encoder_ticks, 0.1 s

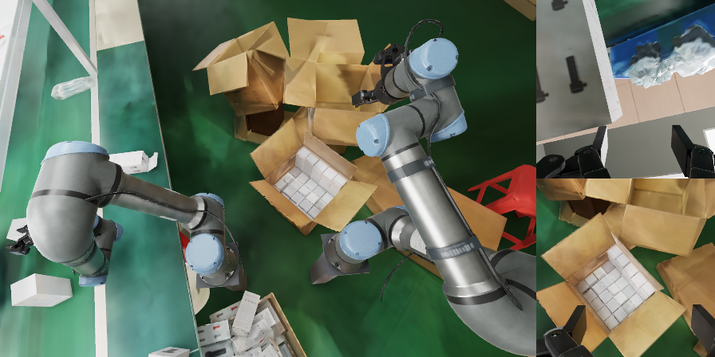R joints -72 -54 -111 -77 81 14, 372 -310 423, 48 -1 -88, 1 -100 2, 88. L joints 1 -121 -127 50 90 -167, 113 902 183, -4 95 -31, -97 4 23, 56. Camera -179 44 1029, 46 -2 -89, -9 -100 -2
1231,1438,782,1166,2973,2210,88,2064,676,601,2612,3077,150,56

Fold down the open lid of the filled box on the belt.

1231,1438,782,1166,2973,2210,88,2064,676,601,2613,3077,150,58
